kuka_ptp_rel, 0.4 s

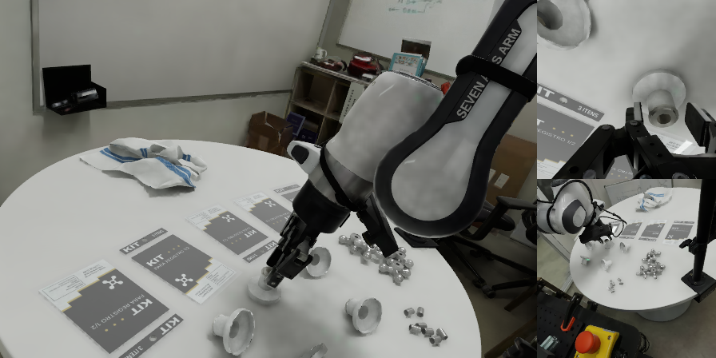R joints -12 48 9 -126 -8 187 -28, 558 27 45, 23 13 -96, -50 87 0, 45. Camera 380 460 403, 43 -81 -41, -80 -55 25

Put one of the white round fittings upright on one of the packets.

PTP_REL {A1 0.06, A2 0.17, A3 -0.05, A4 0.08, A5 0.00, A6 0.10, A7 0.01}
GRIP(45.6)
